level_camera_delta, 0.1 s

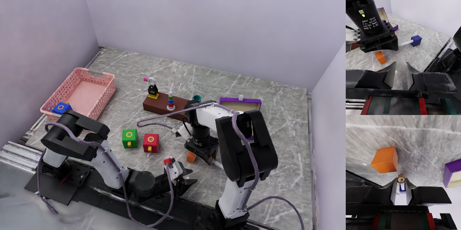R 133 764 399, 10 99 -5, 60 -3 80, 25. L 60 739 323, 90 8 43, 43 -1 -90, 33. Camera 799, 0 78 62, 100 1 0

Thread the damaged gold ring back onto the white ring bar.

R503501501500498500475 L500500500500500500501
